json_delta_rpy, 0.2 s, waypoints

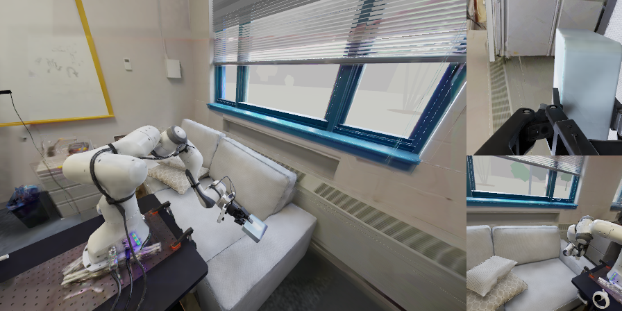R 540 -219 218, 22 -93 -29, -8 28 -96, 43. Camera -13 -613 1000, 63 64 -44, 73 -69 4

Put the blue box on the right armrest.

{"arm": {"position": {"x": 4.5, "y": -25.0, "z": -47.1}, "rotation": {"roll": 2.6, "pitch": 0.1, "yaw": 0.9}, "grip": 0.03}}
